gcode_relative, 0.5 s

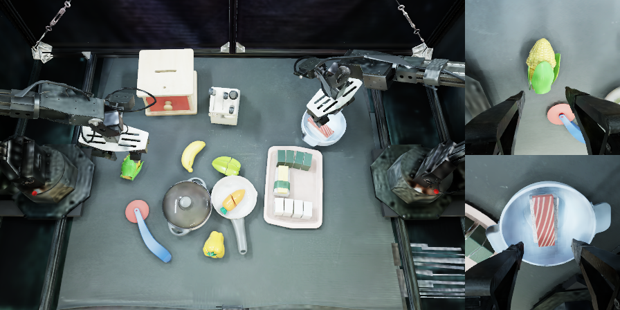R 157 -248 85, -1 -1 -100, 62 -78 0, 52. L 39 270 86, 1 0 -100, -11 -99 0, 46. Camera -303 7 900, 40 -1 -92, 0 -100 1

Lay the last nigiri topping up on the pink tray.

T1 G91 G1 X2.5 Y3.2 Z-26.7 A0.0 B0.0 C0.0 S52.4
